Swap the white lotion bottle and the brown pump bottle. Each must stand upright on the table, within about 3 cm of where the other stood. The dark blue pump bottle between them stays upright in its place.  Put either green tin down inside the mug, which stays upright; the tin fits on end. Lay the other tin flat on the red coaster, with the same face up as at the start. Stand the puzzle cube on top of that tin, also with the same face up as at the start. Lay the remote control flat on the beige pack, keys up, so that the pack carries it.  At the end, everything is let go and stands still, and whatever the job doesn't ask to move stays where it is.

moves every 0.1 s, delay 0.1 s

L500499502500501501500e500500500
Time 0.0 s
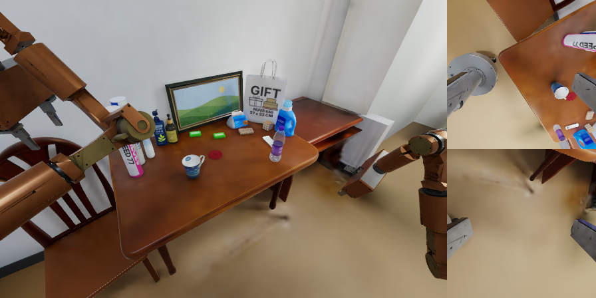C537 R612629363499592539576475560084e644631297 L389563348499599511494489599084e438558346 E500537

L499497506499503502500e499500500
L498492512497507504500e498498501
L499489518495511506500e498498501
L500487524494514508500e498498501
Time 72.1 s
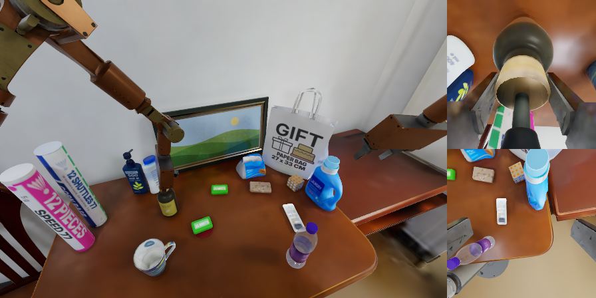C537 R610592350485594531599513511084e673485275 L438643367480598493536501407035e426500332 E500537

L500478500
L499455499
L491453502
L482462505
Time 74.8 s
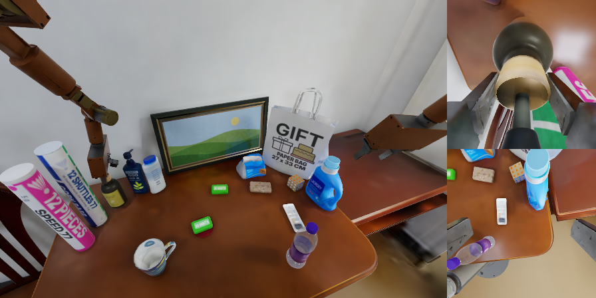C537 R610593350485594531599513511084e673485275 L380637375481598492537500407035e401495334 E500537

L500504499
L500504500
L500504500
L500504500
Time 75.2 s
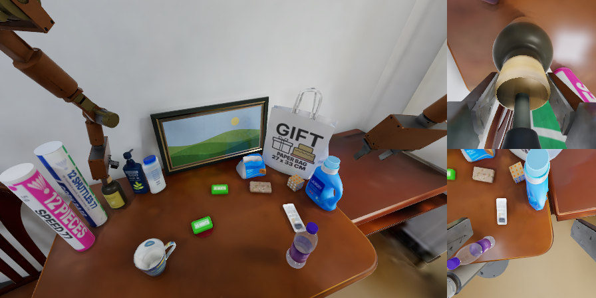C537 R610593350485594531599513511084e673485275 L380639374481598492536499407035e401496335 E500537

L500504500
L500504500
L500503500
L500503500
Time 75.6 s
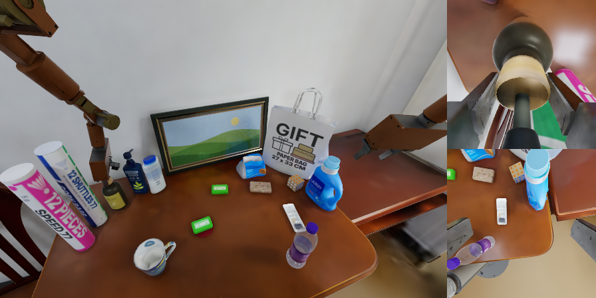C537 R610593350485594531599513511084e673485275 L380640374481598492536499407035e402497335 E500537

L499503500
L499502500
L500502500
L500502500
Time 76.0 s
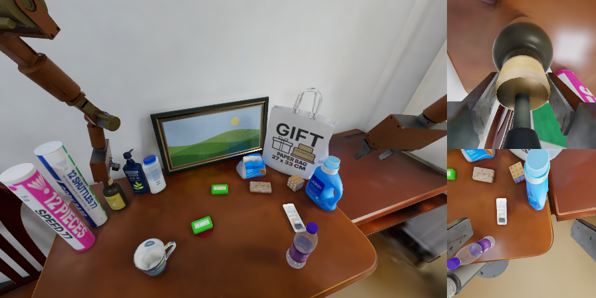C537 R610593350485594531599513511084e673485275 L380641374481598492536499407035e402498336 E500537

L500503500
L500503500
L500502500
L500502500
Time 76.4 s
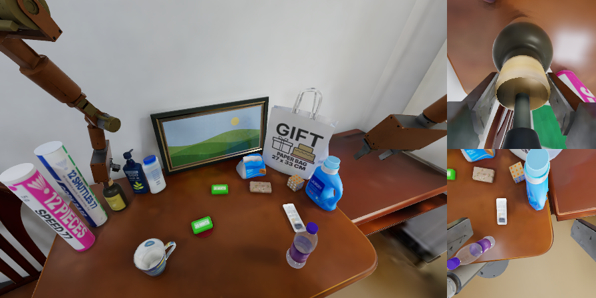C537 R610593350485594531599513511084e673485275 L380642374481598492536499407035e402499336 E500537

L500502500
L500502500
hold
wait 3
L500500500500500501523
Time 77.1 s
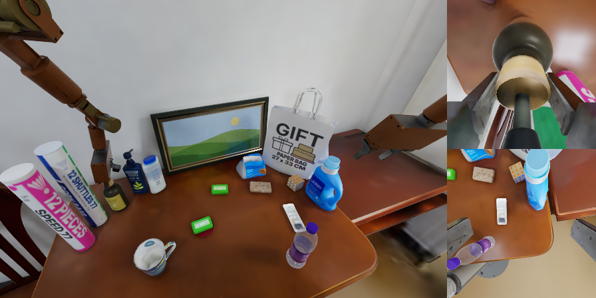C537 R610593350485594531599513511084e673485275 L380643374481598492536499407035e402499336 E500537

L500500500500500501523
L500500500500500500509
hold
hold
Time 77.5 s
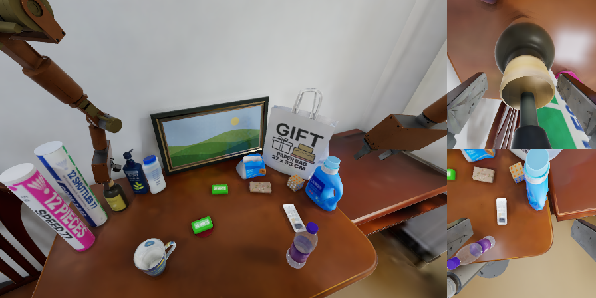C537 R610593350485594531599513511084e673485275 L380643375481598492536500407057e402497335 E500537

hold
L500483499
L500466500
L501458502
L500459501
L512458503
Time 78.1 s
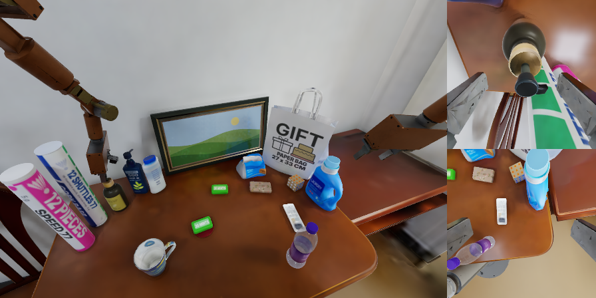C537 R610593350485594531599513511084e673485275 L381630375481598492536500407057e402490331 E500537

L525458506
L529457506
L530456507
L529457507
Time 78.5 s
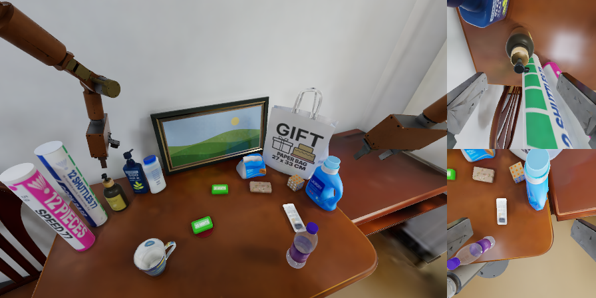C537 R610593350485594531599513511084e673485275 L390612376481598492536499407057e404481323 E500537

L529458506
L529458506
L530456507
L517475504
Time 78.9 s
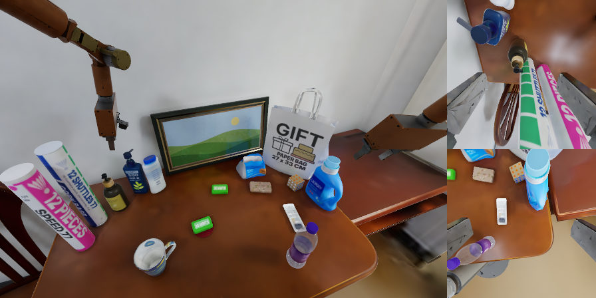C537 R610593350485594531599513511084e673485275 L402594379481598492536499407057e408475316 E500537

L504493501
hold
hold
L505506502500501499500e500504504
L520522509499506495500e499513515
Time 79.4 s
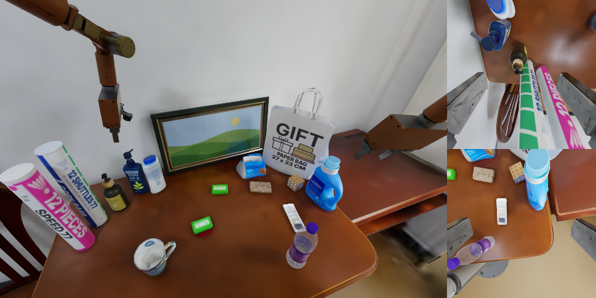C537 R610593350485594531599513511084e673485275 L406590380481598493536500407057e410476316 E500537

L538544516498511490500e498527529
L556564518497515485500e496542540
L569576516497516481500e493554546
L580583512498516476500e490566548
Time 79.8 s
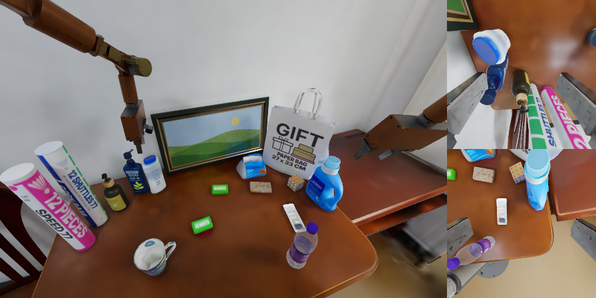C537 R610593350485594531599513511084e673485275 L429614387501600492514492401057e408491329 E500537

L587587507498514473500e487577547
L585581503500510472500e485583541
L579573502501506472500e482586532
L570565503502501473500e480588524
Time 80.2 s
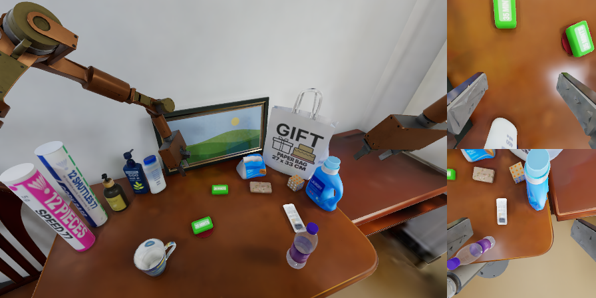C537 R610593350485594531599513511084e673485275 L467648390540591488492491401057e403523346 E500537

L556556505503497475500e480583515
L541544507504495479500e482572507
L526536509503493484500e483561501
L515527509502493490500e487546498
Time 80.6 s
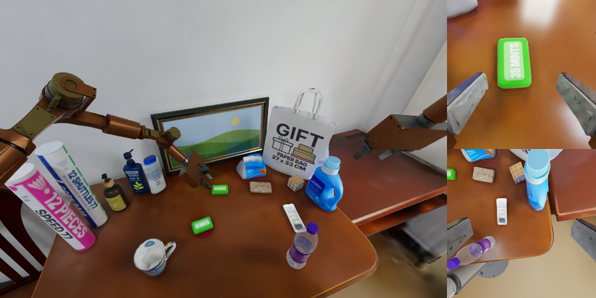C537 R610593350485594531599513511084e673485275 L485665392565576495495498400057e396550351 E500537

L507517505501495494500e492527498
L502507501501498498500e497510499
hold
hold
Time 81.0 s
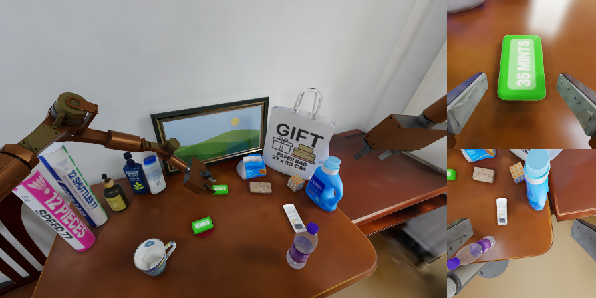C537 R610593350485594531599513511084e673485275 L488672394570571500500500400057e393561351 E500537

hold
hold
L501502500500500500517
L503504500500500500517
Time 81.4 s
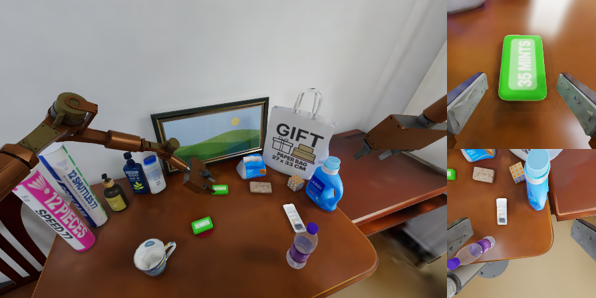C537 R610593350485594531599513511084e673485275 L488672394570571500500500400070e393561351 E500537

L503505499
L502503498
L501503499
L500504500
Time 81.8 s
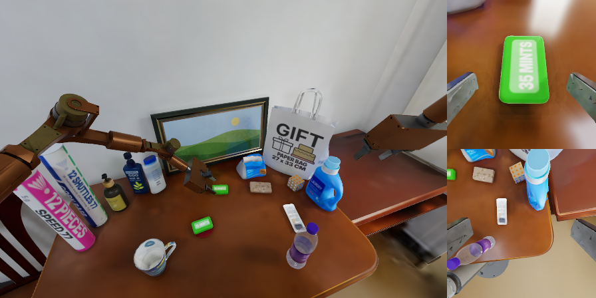C537 R610593350485594531599513511084e673485275 L489672394570571500501500400075e394562351 E500537

L500505500
L500504500
L500503500
L500503499
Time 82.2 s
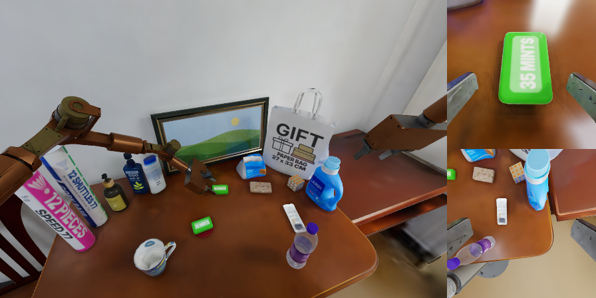C537 R610593350485594531599513511084e673485275 L489674395570571501501500400075e394564350 E500537

L500503500
L500503500
L500503500
L500503499
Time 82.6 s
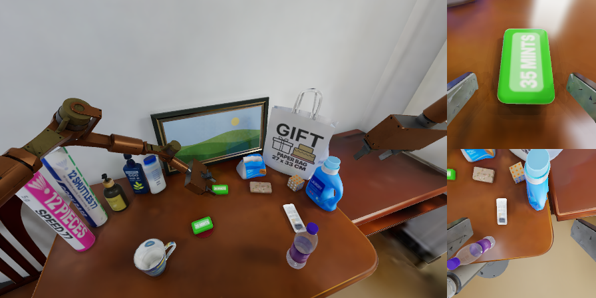C537 R610593350485594531599513511084e673485275 L489675395570571501501500400075e394565350 E500537

L500502499
L500502500
L500503500
L500503500
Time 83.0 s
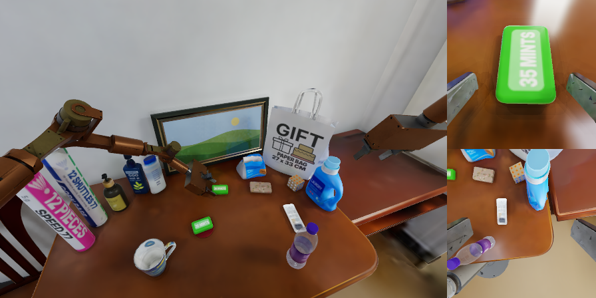C537 R610593350485594531599513511084e673485275 L489676394570571501501500400075e394566350 E500537

L500502500
L500502500
L500502499
hold
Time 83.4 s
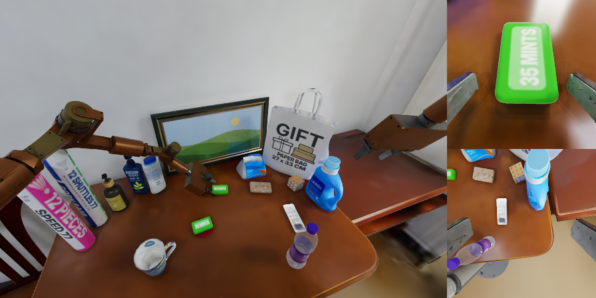C537 R610593350485594531599513511084e673485275 L489677394570571501501500400075e394567350 E500537

hold
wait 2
L500500500500501500463
L500500500500501500463
L500500500500500500482
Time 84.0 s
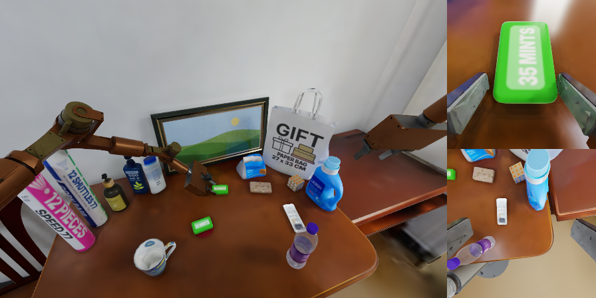C537 R610593350485594531599513511084e673485275 L489677394570571500500500400048e394567350 E500537

L500500500500500500490
L500500500500500500490
L500500501500500500490
L500477500
L500455499
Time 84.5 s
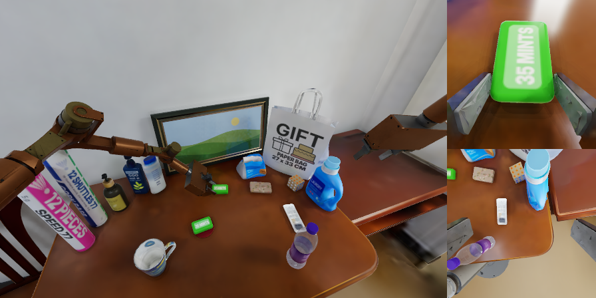C537 R610593350485594531599513511084e673485275 L489676393570571500500500400048e394565350 E500537

L501455501
L500466502
L500482501
L500494501
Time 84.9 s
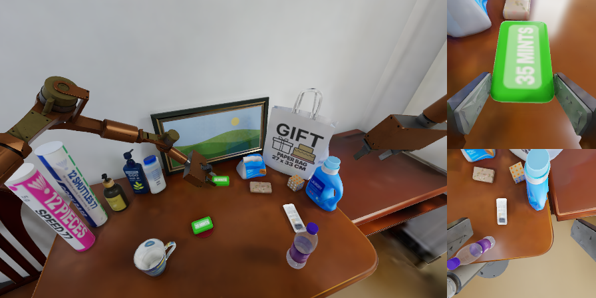C537 R610593350485594531599513511084e673485275 L489660393571571499500500400048e392552351 E500537

hold
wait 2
L499500497498500500490e500500500
L499500488494500502490e503494500
L497500476490499504490e508486500
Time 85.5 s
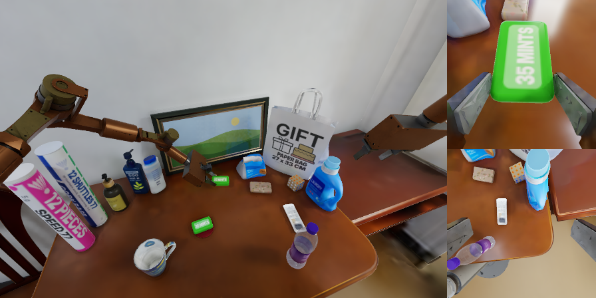C537 R610593350485594531599513511084e673485275 L489660392570572498501496400048e393549351 E500537

L493499467485498506490e511478499
L488498458481496509490e515473498
L482496452479494513490e518467497
L474492449477493516490e520463494
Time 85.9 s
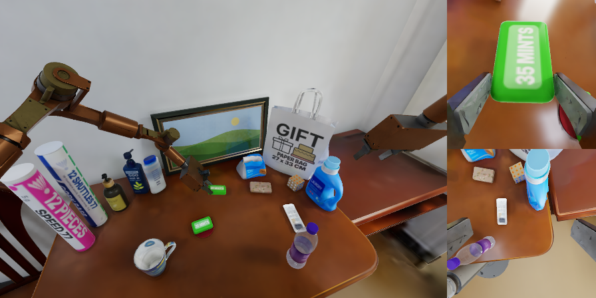C537 R610593350485594531599513511084e673485275 L483660374560578481510469405048e398539350 E500537

L466488449475490518490e522460492
L460484450475486521490e523458489
L456479452477484523490e523457486
L454474456478483524490e523457484
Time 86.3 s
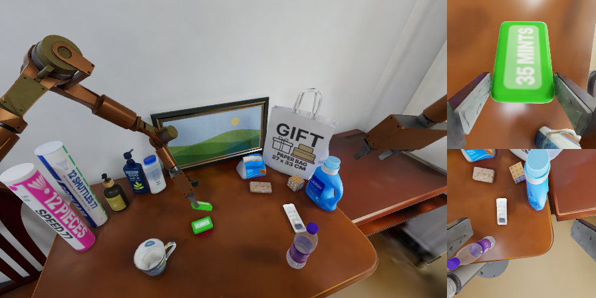C537 R610593350485594531599513511084e673485275 L466654352541583461542445427048e407522346 E500537

L453470460480480524490e522459482
L455467463482479524490e520461480
L460465468484479522490e519464479
L466466472487480520490e517468480
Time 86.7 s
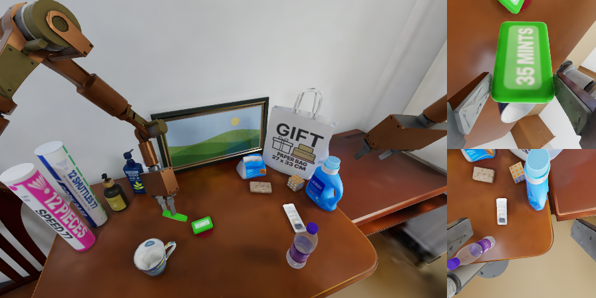C537 R610593350485594531599513511084e673485275 L448642338527582449575449458048e415508339 E500537

L473470477490482518490e514473482
L480475481492485514490e511479484
L486481487494489510490e508485488
L492488492497494506490e505491493
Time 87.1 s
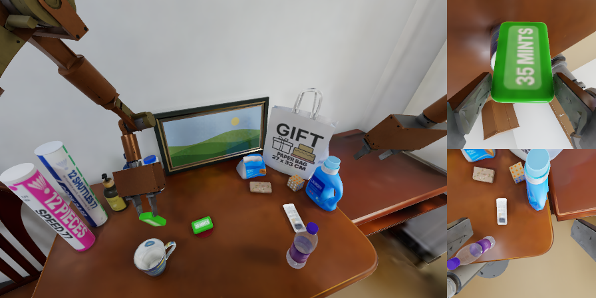C537 R610593350485594531599513511084e673485275 L437630328521579442594467488048e420497332 E500537

L497496497e502496497
hold
hold
hold
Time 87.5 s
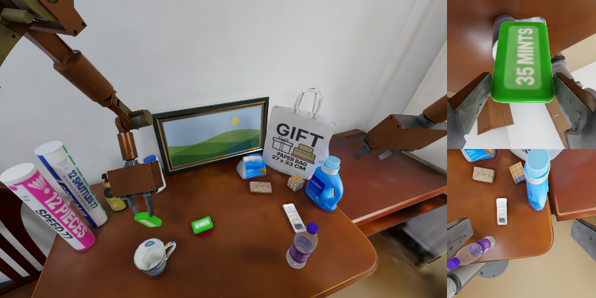C537 R610593350485594531599513511084e673485275 L436628327520579442594469490048e423496330 E500537

hold
L501500494498497502490e504500499
L505502481495490508490e518500494
L508504467493482515490e532500488
L507505462493479519490e539501484
L504505466494481518490e537502484
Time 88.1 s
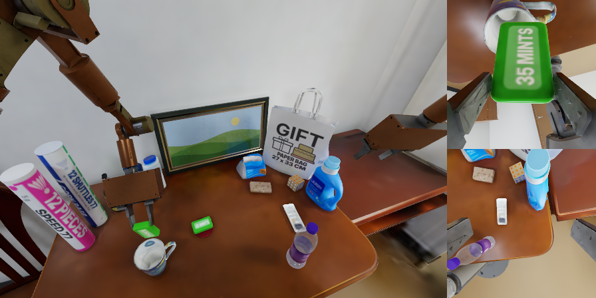C537 R610593350485594531599513511084e673485275 L439630315519577439598488515048e430496327 E500537

L502504478496487513490e525503489
L500502491498495505490e510502495
hold
hold
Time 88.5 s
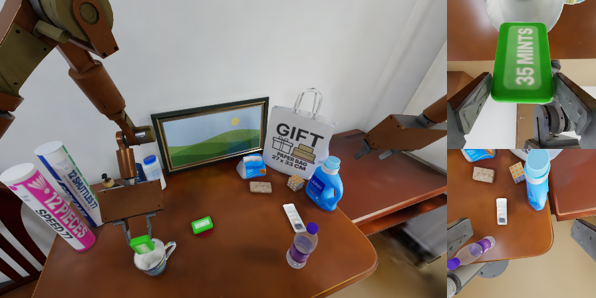C537 R610593350485594531599513511084e673485275 L439631309517577439597500526048e438497323 E500537

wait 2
L501504500
L503508499
L502511498
L500514499e484506512
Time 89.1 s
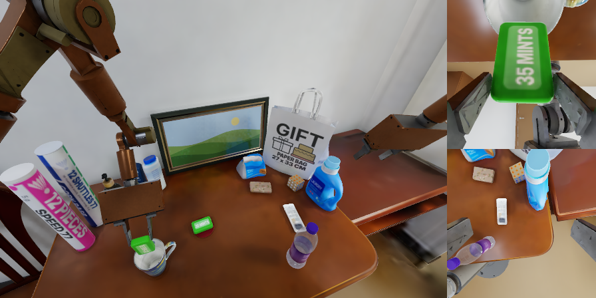C537 R610593350485594531599513511084e673485275 L439633309517578439596500527048e437498325 E500537

L500515500e481506515
L500514500
L500514500
L500514500
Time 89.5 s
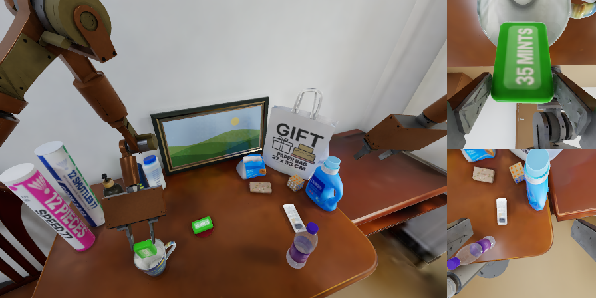C537 R610593350485594531599513511084e673485275 L439639309517577439596500527048e434502329 E500537

L500514499e489509510
L500513499e487508511
L500511500
L500511500
